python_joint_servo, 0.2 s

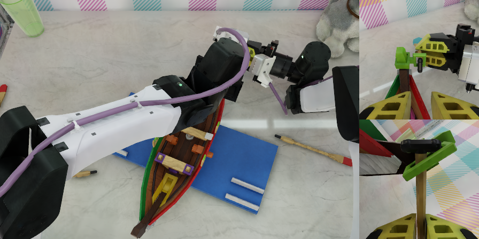R joints 4 146 80 74 -63 -49, 532 -123 94, 39 92 5, 48 -26 84, 6. L joints -49 117 88 -7 -23 -12, 427 -79 166, 78 -31 -54, -39 -92 -5, 19. Camera 12 2 714, 46 3 -89, 1 -100 -2
right.servo_j([0.065, 2.553, 1.394, 1.299, -1.108, -0.863])
right.gripper.move(0.006)
left.servo_j([-0.853, 2.041, 1.545, -0.125, -0.394, -0.215])
left.gripper.move(0.019)

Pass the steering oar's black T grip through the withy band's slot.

right.servo_j([0.069, 2.533, 1.371, 1.290, -1.106, -0.872])
right.gripper.move(0.000)
